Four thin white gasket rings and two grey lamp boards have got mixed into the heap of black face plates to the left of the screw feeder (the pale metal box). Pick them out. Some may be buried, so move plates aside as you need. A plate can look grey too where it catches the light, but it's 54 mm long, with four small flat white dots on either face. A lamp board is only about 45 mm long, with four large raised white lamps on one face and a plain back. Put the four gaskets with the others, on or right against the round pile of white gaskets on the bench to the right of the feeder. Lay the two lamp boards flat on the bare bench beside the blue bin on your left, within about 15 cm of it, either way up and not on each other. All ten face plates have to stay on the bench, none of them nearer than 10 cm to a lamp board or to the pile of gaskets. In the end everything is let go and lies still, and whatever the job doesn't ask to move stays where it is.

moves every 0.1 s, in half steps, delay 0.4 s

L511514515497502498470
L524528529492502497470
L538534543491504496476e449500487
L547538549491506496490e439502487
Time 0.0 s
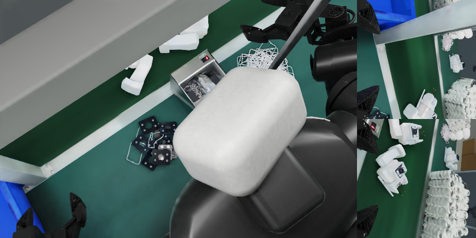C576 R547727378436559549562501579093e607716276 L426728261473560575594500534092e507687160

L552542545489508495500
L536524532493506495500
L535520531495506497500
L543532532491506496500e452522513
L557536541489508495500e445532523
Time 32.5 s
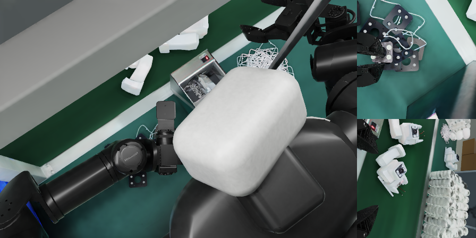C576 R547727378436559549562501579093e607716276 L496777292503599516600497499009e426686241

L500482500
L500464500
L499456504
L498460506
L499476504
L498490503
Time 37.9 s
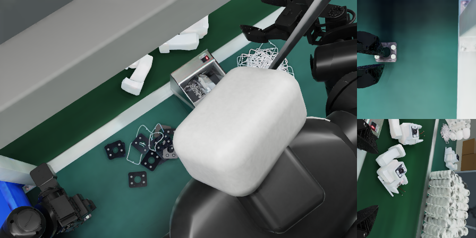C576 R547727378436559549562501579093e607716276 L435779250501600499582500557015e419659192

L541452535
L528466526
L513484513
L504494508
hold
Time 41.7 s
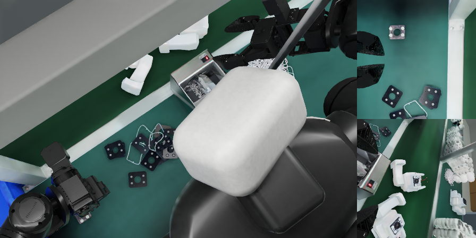C576 R524724353422560516536523590093e642688302 L448760260501600500582500557015e418657193

R472512474491498474460
R457506471491494470460
R454508468488494468460
R457512468488494465460
R458514466489494463468
R454514464489492463482
R449512461488492465493
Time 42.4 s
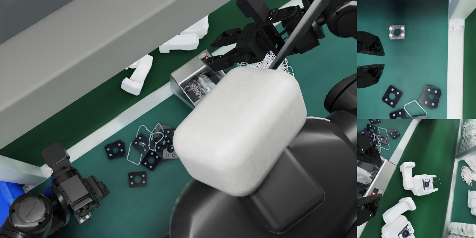C576 R519727347435575510540523589049e634686321 L448760260501600500582500557015e418657193

R452516457491494470500
R451518454494494474500
R458526447496494481500e420490528
R461530447502496487500e436488519
R467532446505496486500
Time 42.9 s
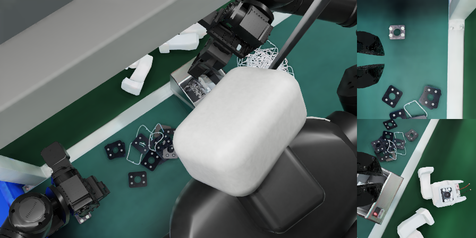C576 R509732338463593499545519587012e608682346 L448760260501600500582500557015e418657193

R478520461501496491500
R481528468500498493500
R477544467502500489500e454492507
R475554451501496488500e442490507
R486534474504496491500
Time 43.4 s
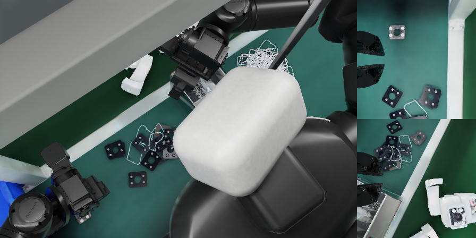C576 R500738325478597497545513588012e588683351 L448760260501600500582500557015e418657193

R485538473501498491500
R479550471502498489500e445496496
R480560462502498487500e436494495
R486538478504498491500
R488536482501498491500
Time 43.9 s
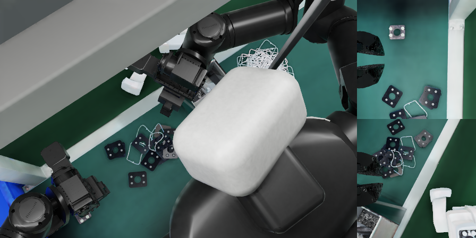C576 R495748317486599498545508589012e577684351 L448760260501600500582500557015e418657193

R487540484501498491500e456488497
R489540480502498494500e455480498
R491530489503498495500
R492524490502498494500
R492516490
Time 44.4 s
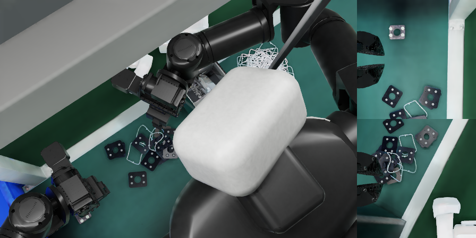C576 R491760311495600499546503589012e566684349 L448760260501600500582500557015e418657193

R496514492e479478505
R498514496e483474508
R499510504
R498510499
R498510496
